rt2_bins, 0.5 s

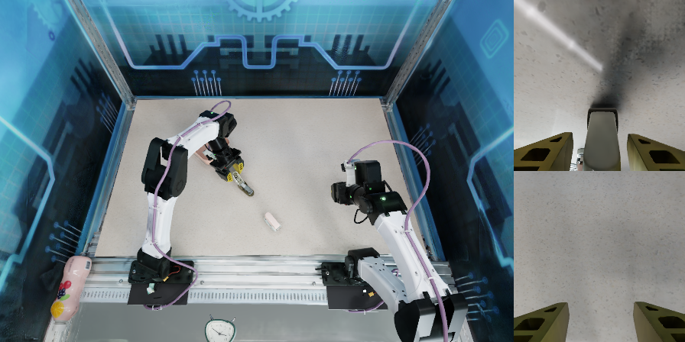R 235 -273 136, 57 8 -82, 13 -99 0, 42. L 331 86 51, -29 -31 -90, 74 -67 -1, 36. Camera -169 -1 944, 50 1 -86, 1 -100 0

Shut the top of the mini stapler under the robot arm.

0 128 128 128 128 128 128 140 128 128 128 127 127 128 192
